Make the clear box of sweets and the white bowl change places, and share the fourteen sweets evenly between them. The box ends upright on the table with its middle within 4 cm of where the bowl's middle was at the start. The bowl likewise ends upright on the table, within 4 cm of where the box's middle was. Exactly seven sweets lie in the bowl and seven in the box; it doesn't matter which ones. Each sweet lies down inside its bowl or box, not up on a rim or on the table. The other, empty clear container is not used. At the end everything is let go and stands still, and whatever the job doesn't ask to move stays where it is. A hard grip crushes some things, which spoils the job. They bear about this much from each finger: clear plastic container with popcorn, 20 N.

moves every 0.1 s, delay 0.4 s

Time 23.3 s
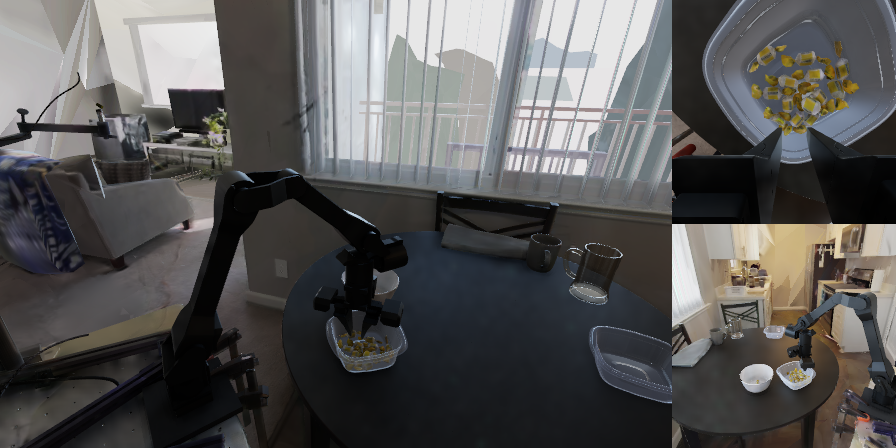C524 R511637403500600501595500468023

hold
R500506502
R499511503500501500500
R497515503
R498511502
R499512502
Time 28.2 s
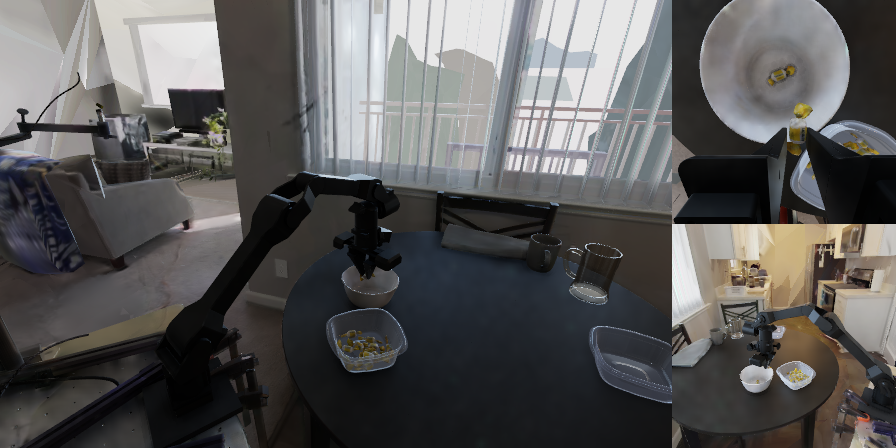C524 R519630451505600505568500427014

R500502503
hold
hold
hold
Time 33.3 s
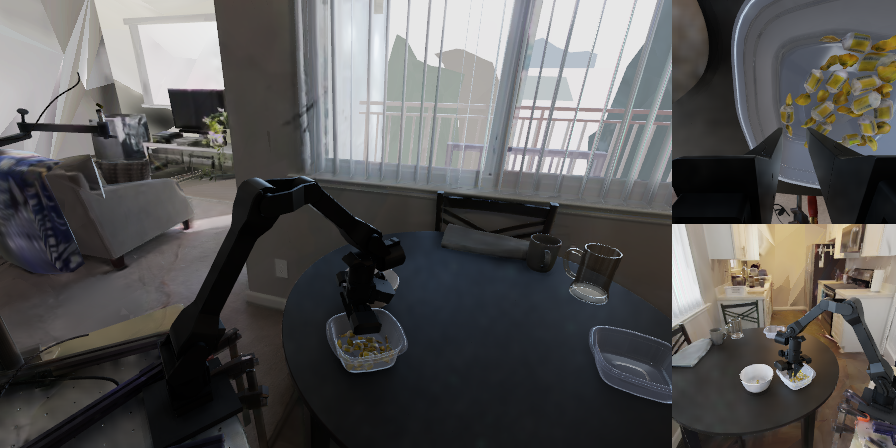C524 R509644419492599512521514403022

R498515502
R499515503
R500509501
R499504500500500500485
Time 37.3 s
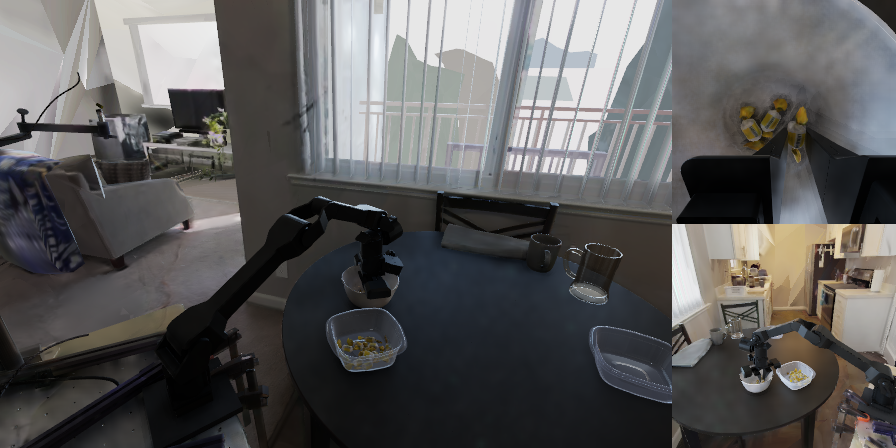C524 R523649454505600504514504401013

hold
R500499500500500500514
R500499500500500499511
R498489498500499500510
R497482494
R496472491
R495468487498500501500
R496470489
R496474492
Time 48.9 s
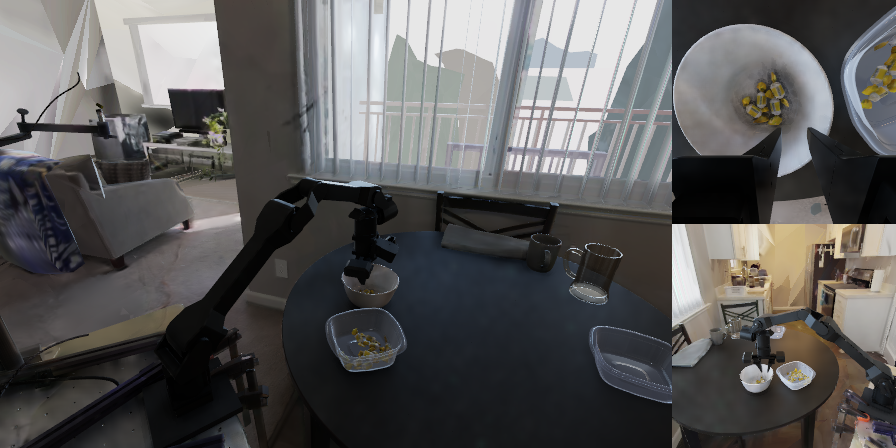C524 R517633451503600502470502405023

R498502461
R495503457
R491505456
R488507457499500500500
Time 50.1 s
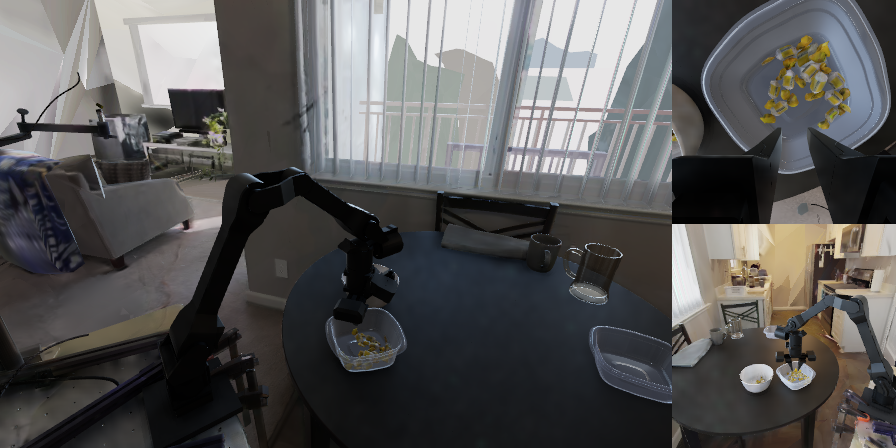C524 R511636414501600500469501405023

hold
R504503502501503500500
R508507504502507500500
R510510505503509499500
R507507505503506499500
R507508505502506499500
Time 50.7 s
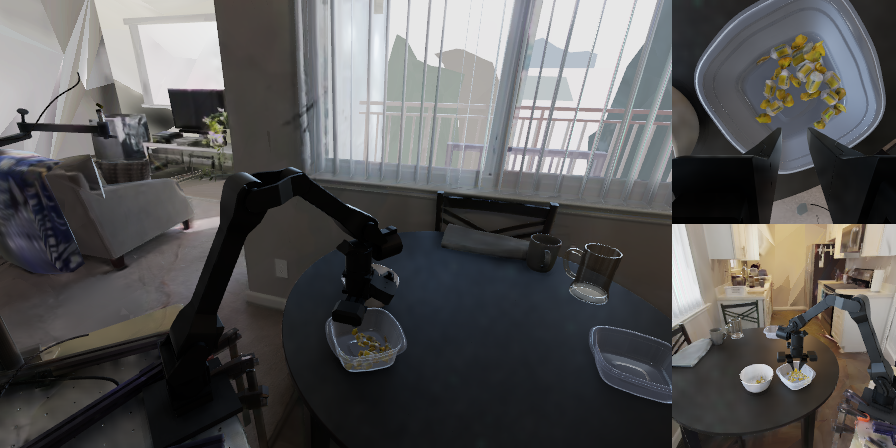C524 R510636413502600500469501405023

R509509505503508499500
R510510506503509499500
R508509504503507499500
R507511503502506500500
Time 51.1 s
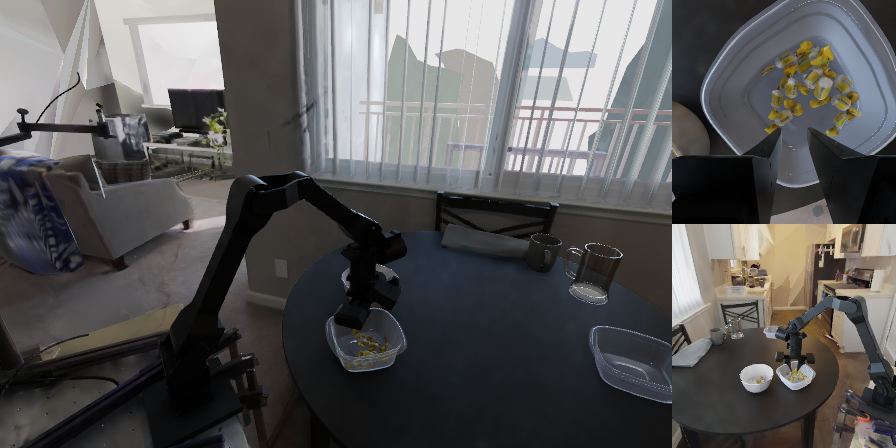C524 R513640415503600504460504408023

R506513503502506500500
R506514504502506500500
R506512504502506499500
R505513503501503499500
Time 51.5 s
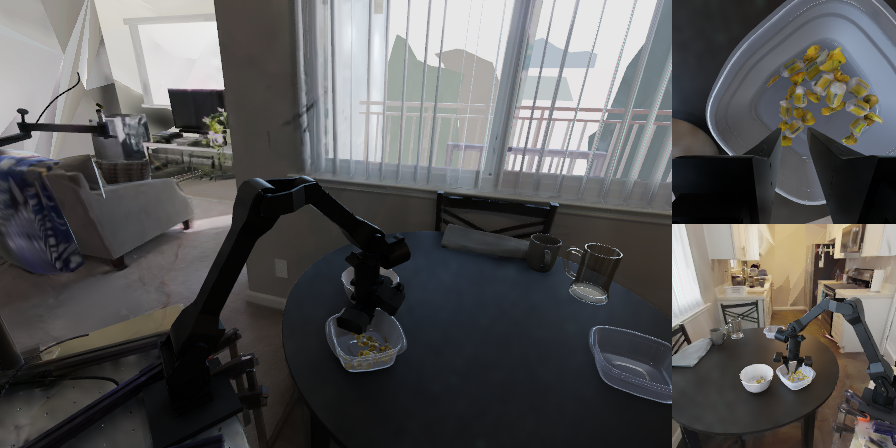C524 R516643417505600507451508413023

R502515502
R500516501
R501514501
R501508500500500500483
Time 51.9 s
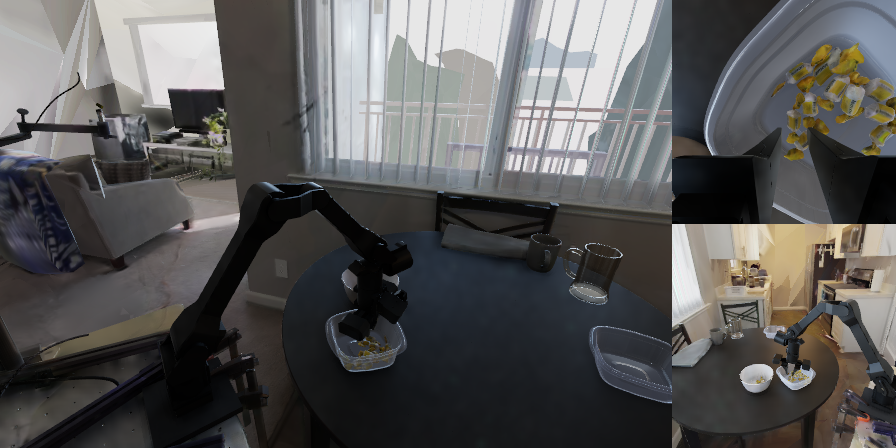C524 R519648418506599509444511418023

R500503500500500500483
R500500500500500500494
hold
hold
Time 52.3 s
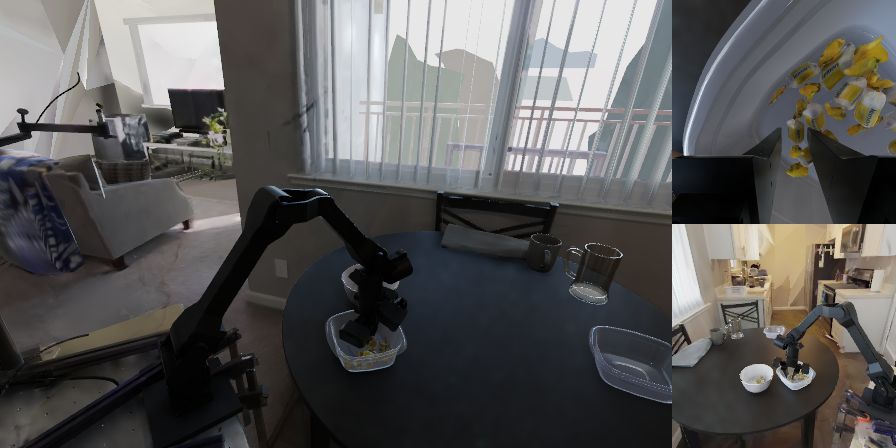C524 R519653419506599509444511418023

hold
R499492499500500500505
R498484498
R500473500500504501500
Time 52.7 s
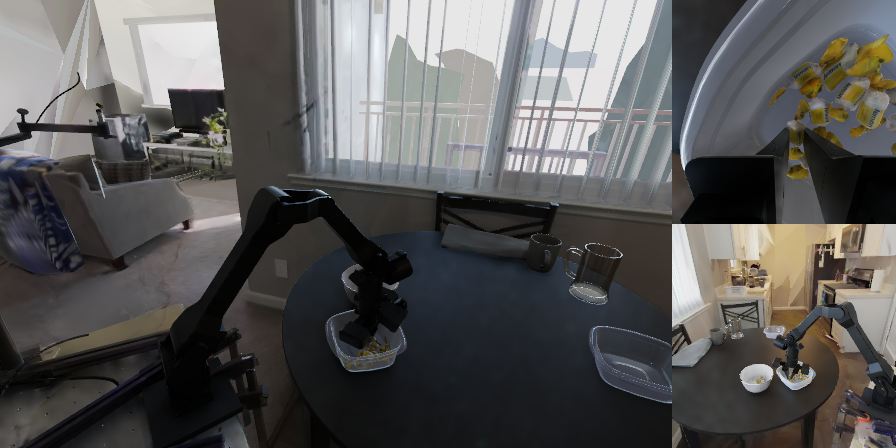C524 R519654419506599509444511418010

R501467502500508501500
R502469511499509501500
R503473520499508501500
R505473529499510501500
R506472533499512501500
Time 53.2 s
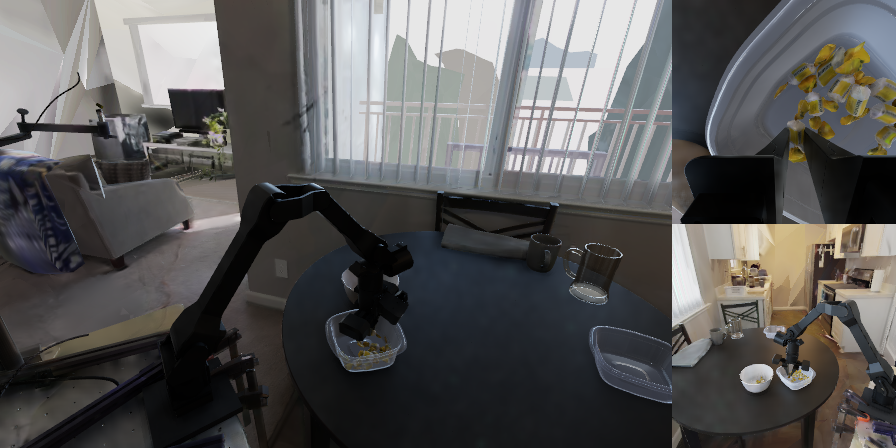C524 R519649419506599509444511418010

R507470536499513501500
R506471536499513501500
R505476529499511501500
R504482523499508501500
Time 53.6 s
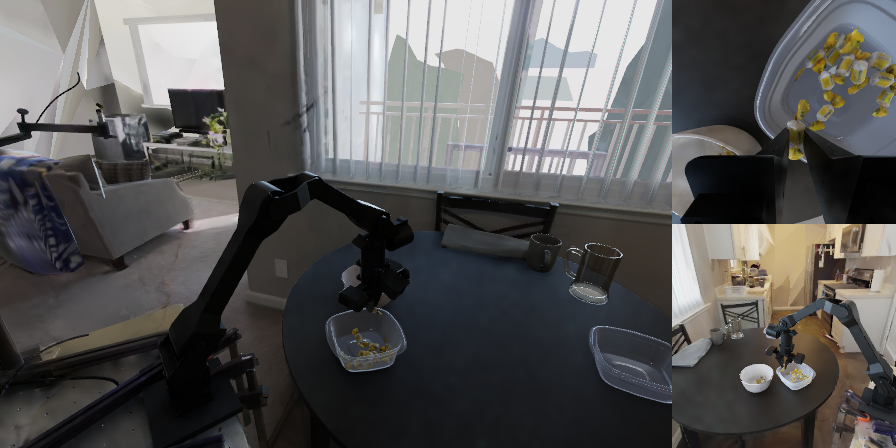C524 R520637426505600507433509426010

R502490511500504500500
R501497503
hold
hold
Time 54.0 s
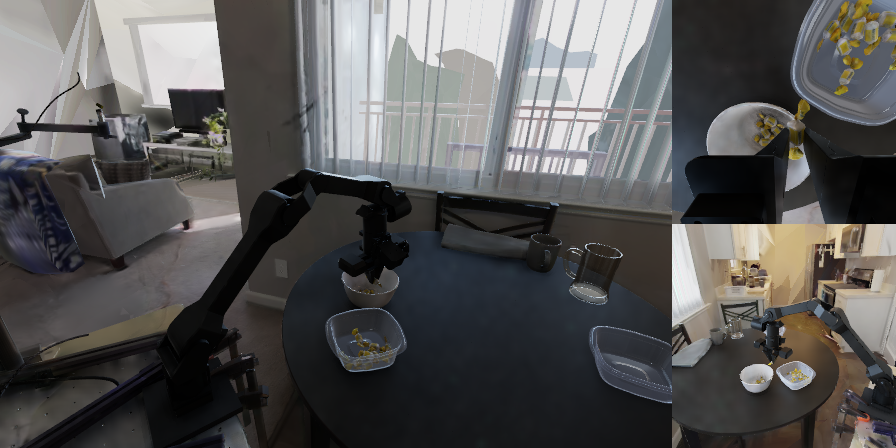C524 R522625441505600504420506440010

hold
hold
hold
hold
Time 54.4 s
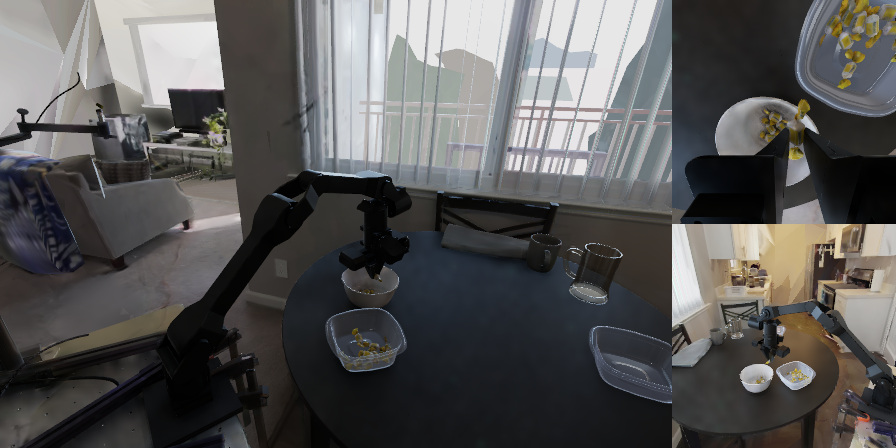C524 R523623443505600504419506442010

R502507507501501500500
R507523523503502497500
R512542541506502494500
R511553551508503494500
R508550546509503495500
R504533532507503496500
R501514514503501498500
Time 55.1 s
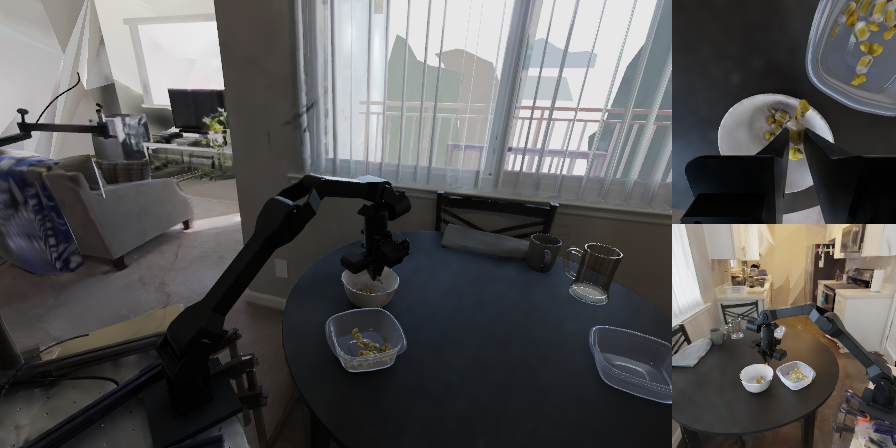C524 R524627446507600505419508443010

R501502503
R501499500
R500500500
hold
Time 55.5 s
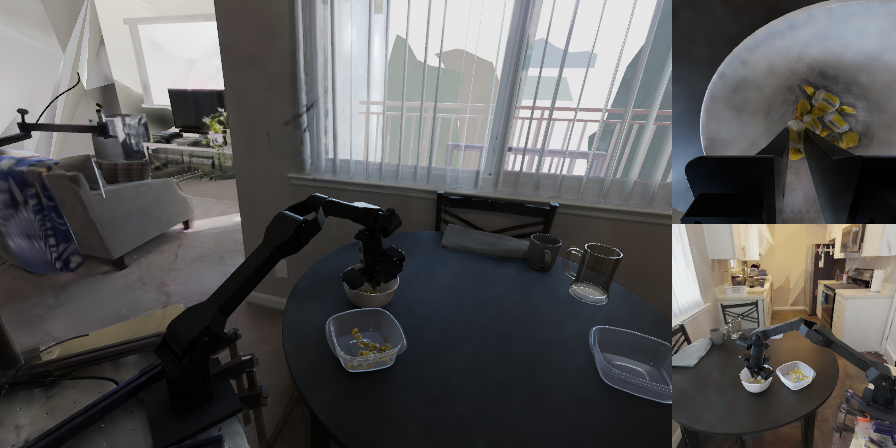C524 R527647464515598515417521448010

hold
hold
R500498500500500500514
R499498501500500500514
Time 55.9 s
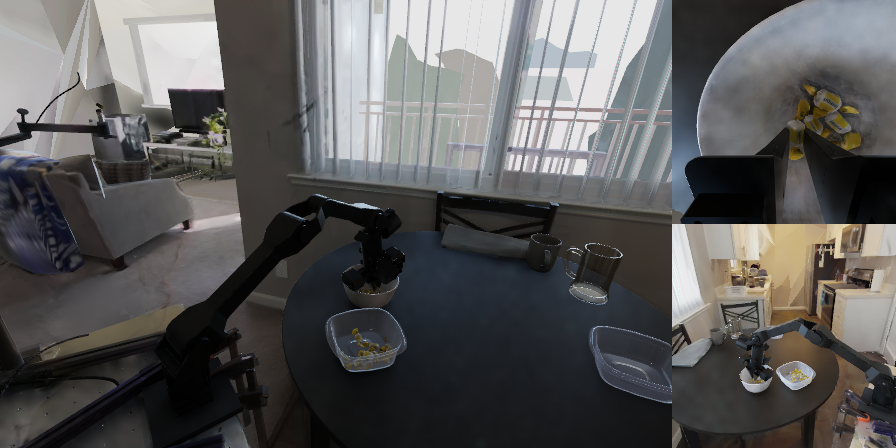C524 R527647464515598515417521448010

R498490495499500501510
R496483490498500502500
R494474483497500502500
R492469479496500503500
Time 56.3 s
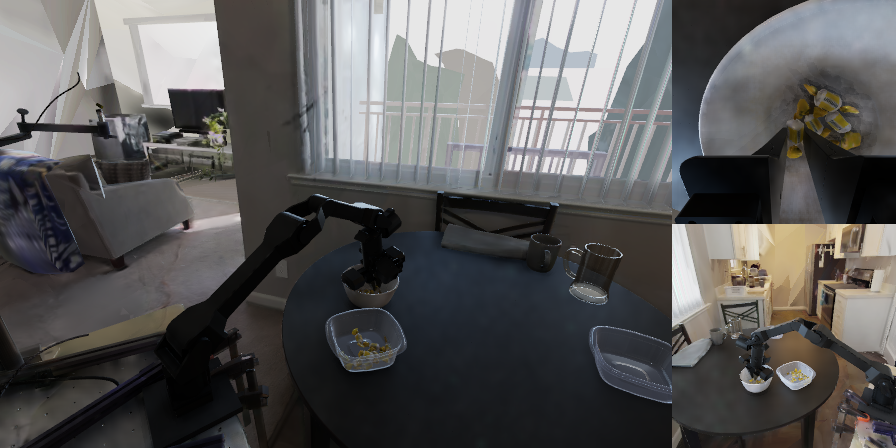C524 R527647464515598515417521448020

R492471481496500503500
R494477485497500503500
R497487493
R499495497
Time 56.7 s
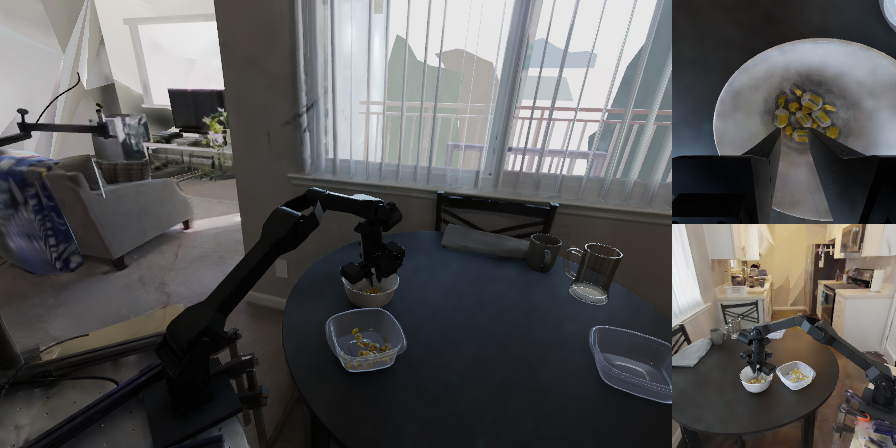C524 R525639459512598512417517447024

hold
hold
hold
hold
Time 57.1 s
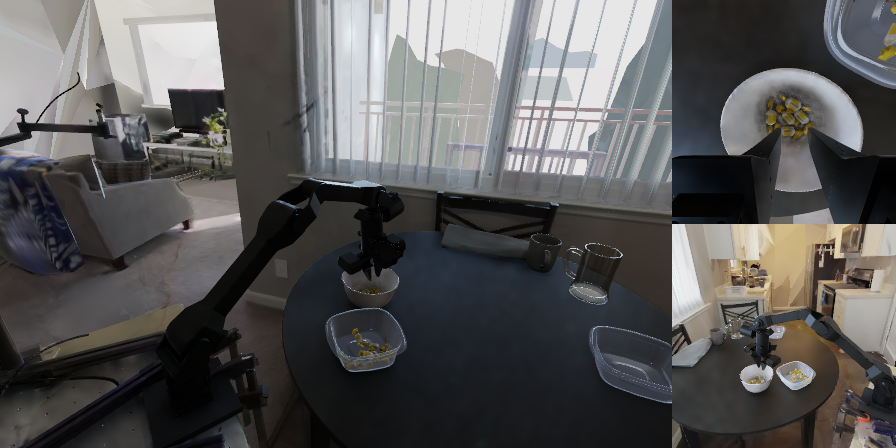C524 R523631454509599508416512447024

R500499498
R499501491499500500500
R498502481498500501500
R496505471497500502500
R492506464497500503500
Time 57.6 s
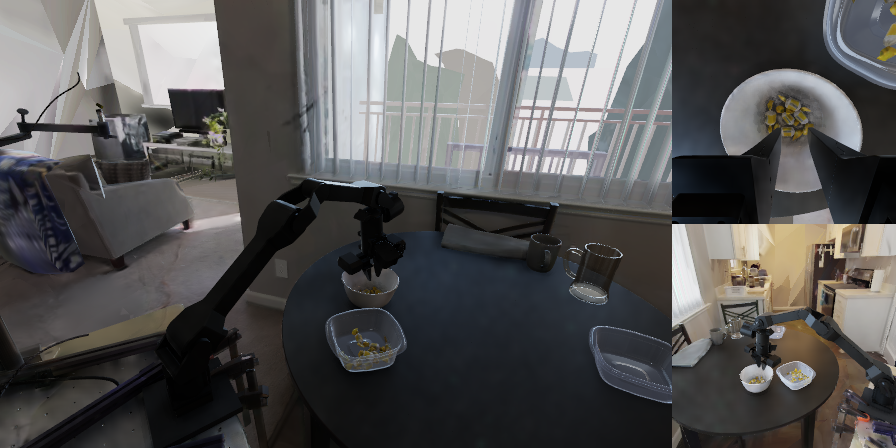C524 R523631454509599508416512447024

R489507460497500503500
R485507458497500503500
R483508458497500503500
R481508460497500503500
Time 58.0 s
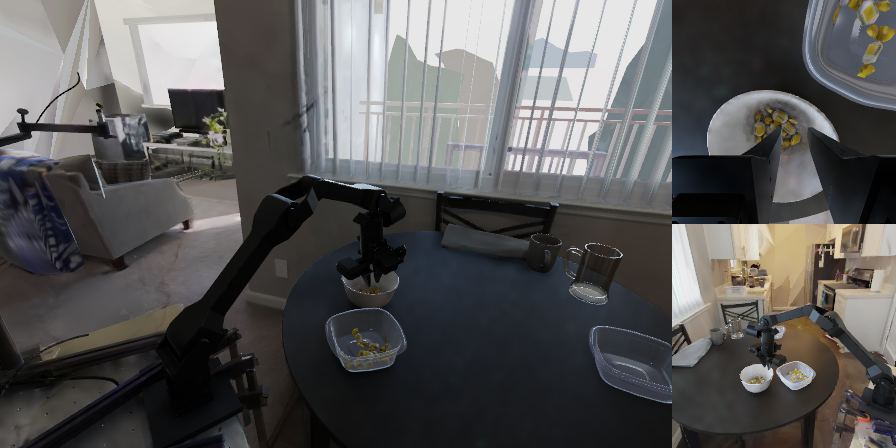C524 R522632446507600506416509446024

R482507465497501503500
R484506474
R490503484
R496501493
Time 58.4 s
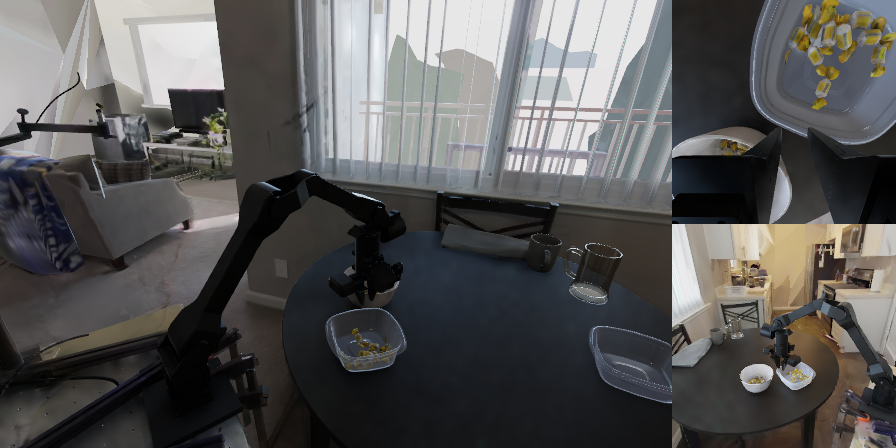C524 R516635429503600502416504446024

hold
hold
hold
hold
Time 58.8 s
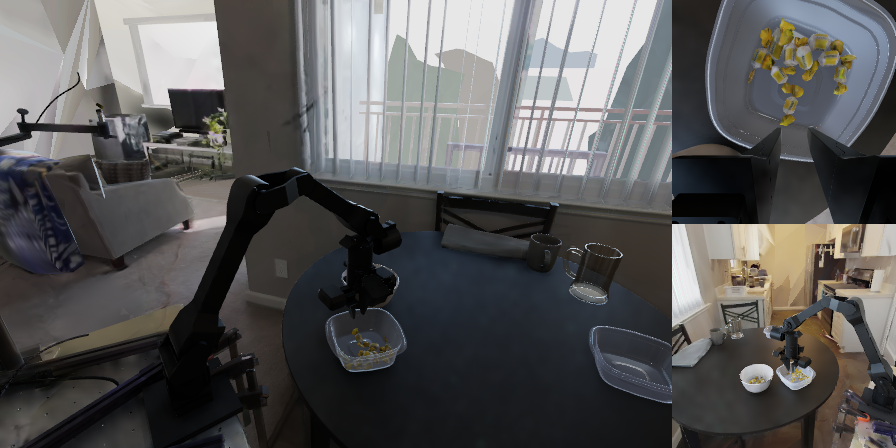C524 R510636420501600500415501447024

R501506499
R502512498500501501500
R502515498499503501500
R501511499
R502511499
R502513499500501500500
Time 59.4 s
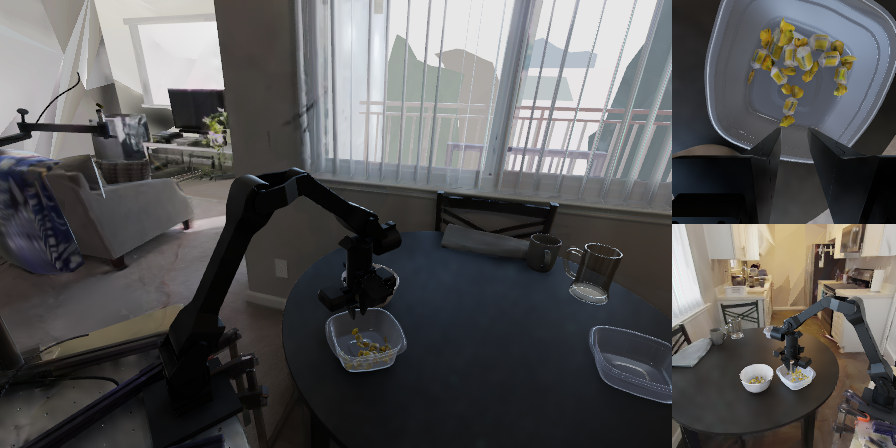C524 R511637420501600500416501446024

R501516498
R500516498500502500500
R501515499
R502511500
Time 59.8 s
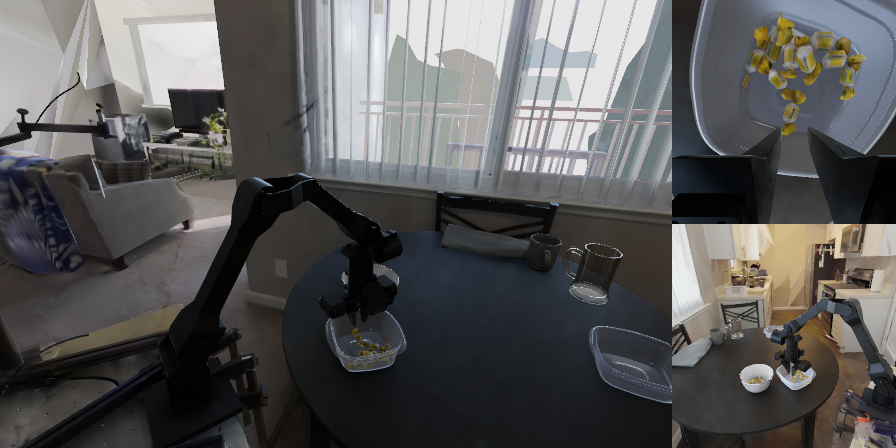C524 R511642419501600500414500449024

R501512499
R500514499
R500516500
R499512500
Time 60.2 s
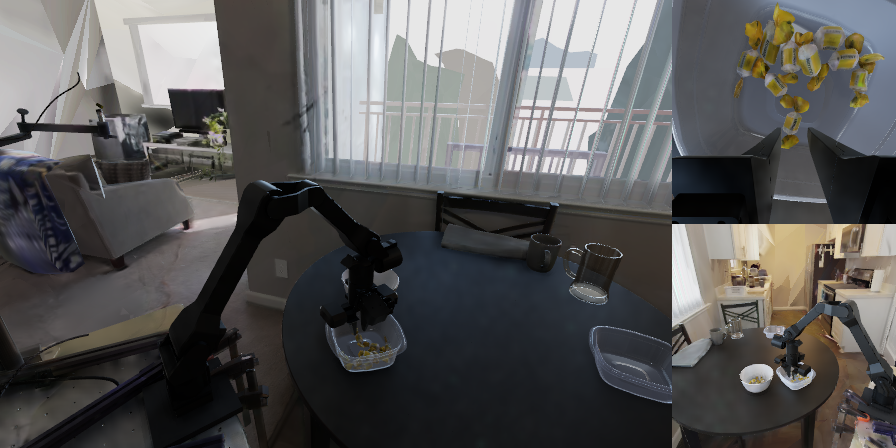C524 R512648419501600500413501450024

R500506500500501500483
R500502499500501500483
R500500500500500500494
hold
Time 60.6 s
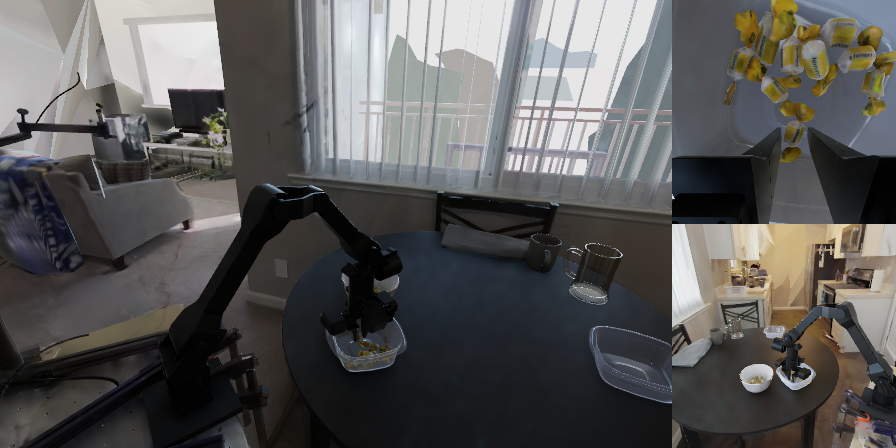C524 R512653419501600500413501450024

hold
hold
R500490499
R500480499
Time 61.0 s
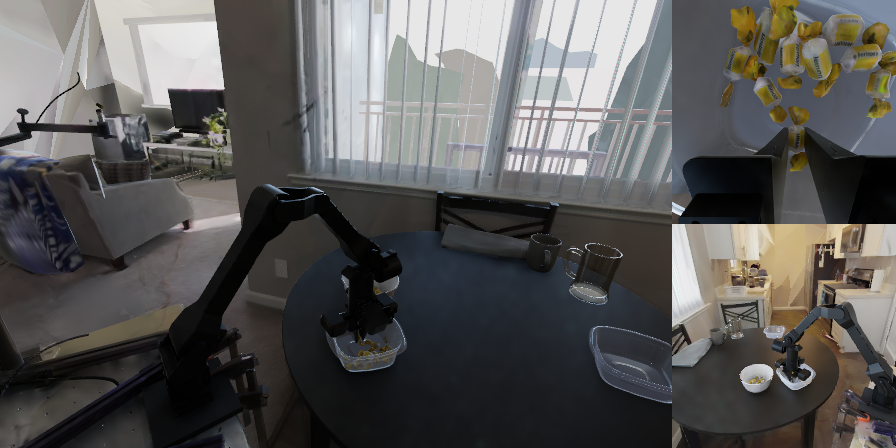C524 R512654419501600500413501451012

R500467502500495500490
R501460503500490500490
R503462513500488499490
R504467523500488499490
R506468534500486499490
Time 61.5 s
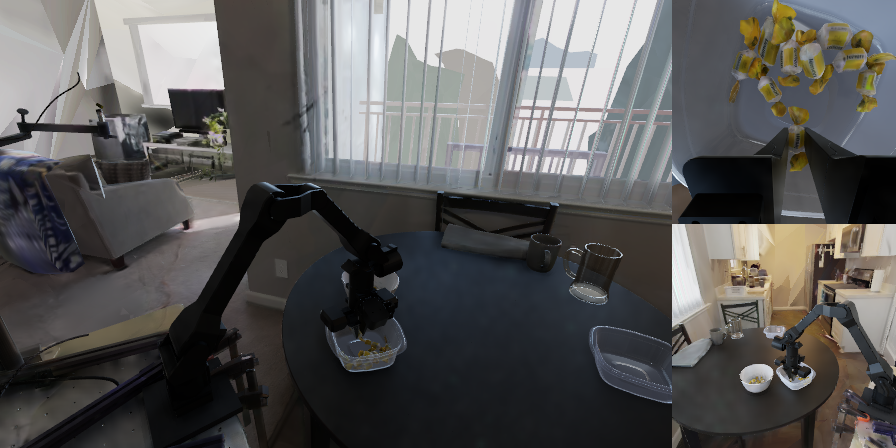C524 R512649419501600500413500450012

R507469538500485500490
R507473534500486500490
R505479528500490500490
R503489514500495500490
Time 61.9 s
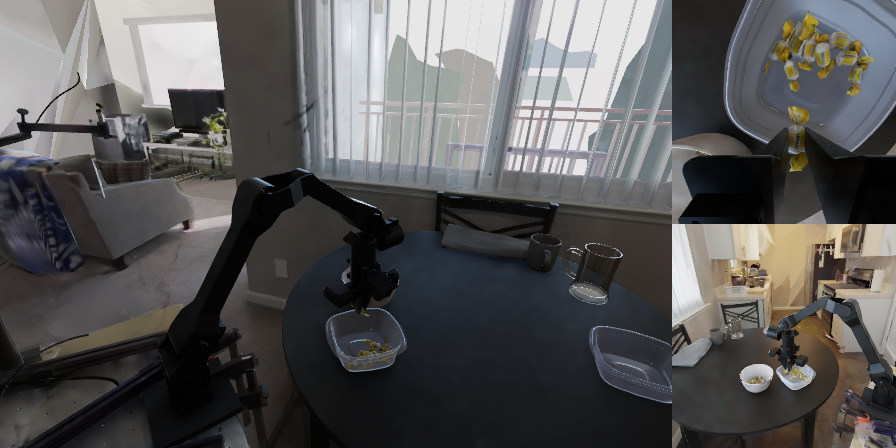C524 R513636424502600500421501439012

R501497504
R500502500499500500504
R500501499499500500490
R500500500
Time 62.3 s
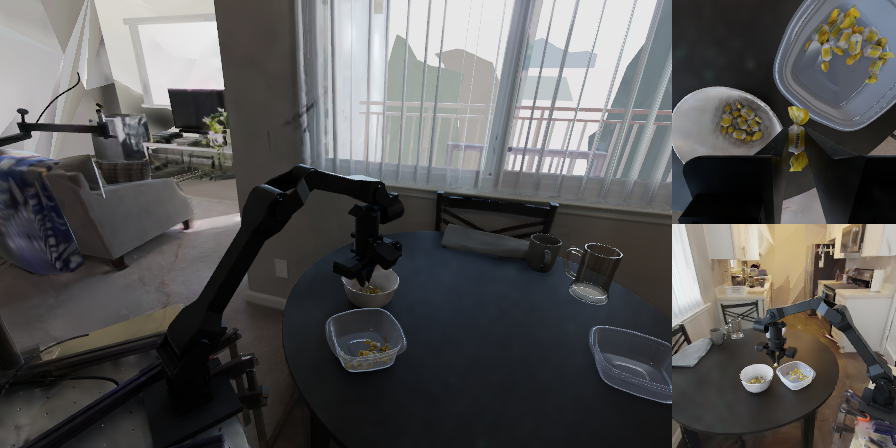C524 R516625437501600500434501425012

hold
R500500500500500500504
R503505509501497499490
R511521531504490496500
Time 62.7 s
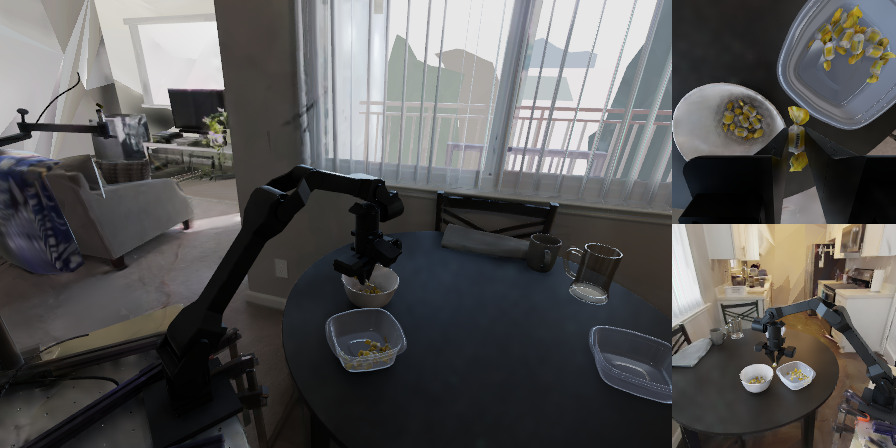C524 R516625438501600500435501424012

R517538555507481492490
R517548567508477489504
R512545562508478489490
R507531543505485493500
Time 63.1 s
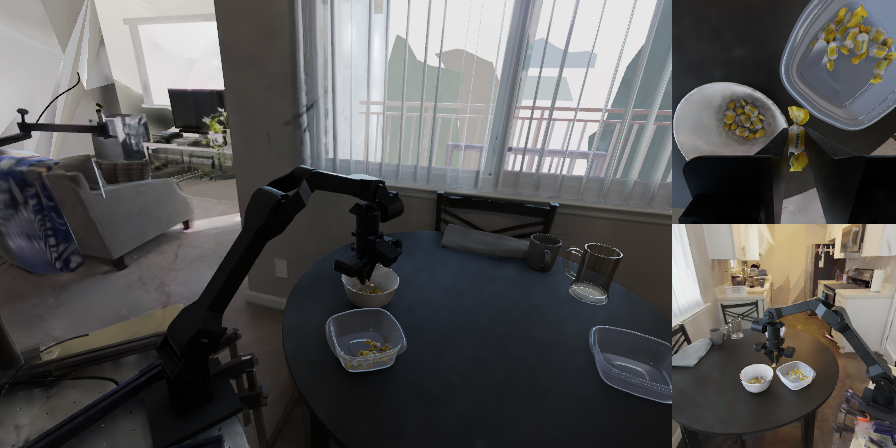C524 R516625438502600500435501424012

R503514518502494497504
R502501504501499499490
hold
R501499500500500500504
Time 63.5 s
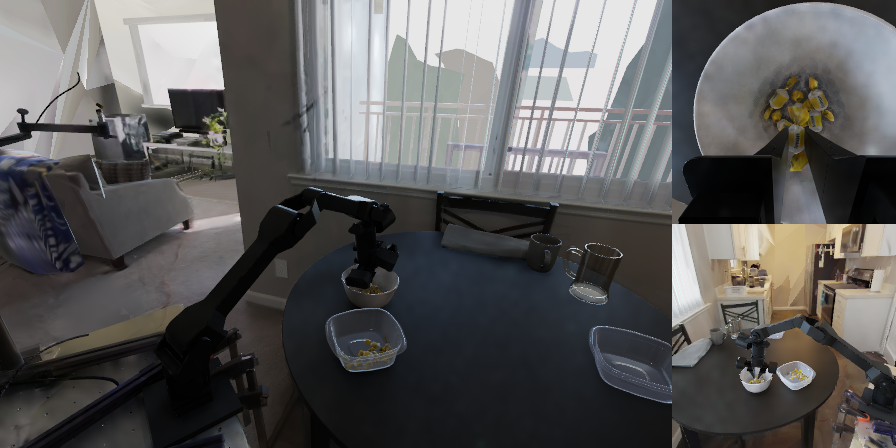C524 R522645464513598514463517409012

hold
hold
hold
R499501500500500500490
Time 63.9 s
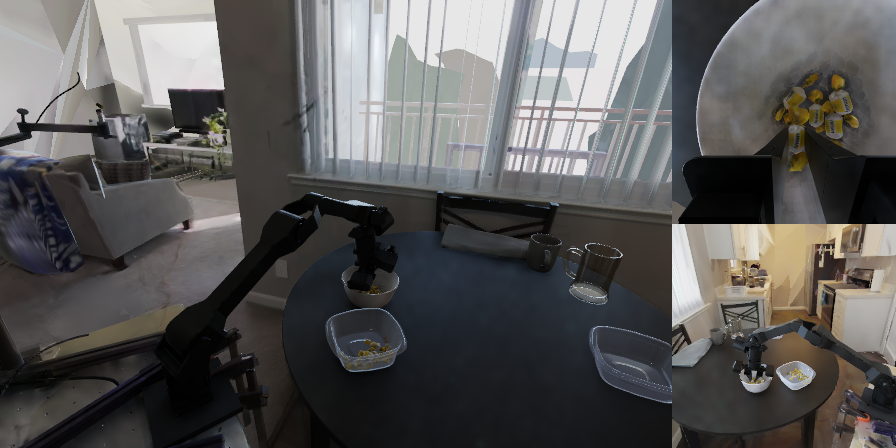C524 R523647466514598515466519408012

hold
R500500499500500500504
hold
hold
